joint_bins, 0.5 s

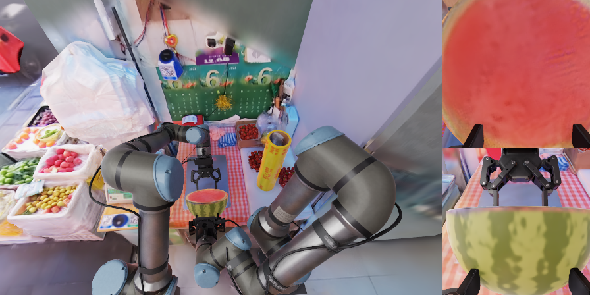R joints 26 -74 -149 -77 43 128, 225 -11 283, 82 0 -57, 0 -100 0, 88. L joints -107 -125 -87 -108 76 169, 370 -11 244, -79 0 -62, 0 100 0, 87. Camera -104 -66 1166, 62 -3 -78, -8 -100 -2

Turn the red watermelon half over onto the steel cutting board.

110 134 130 138 120 104 255 129 118 136 130 129 129 254
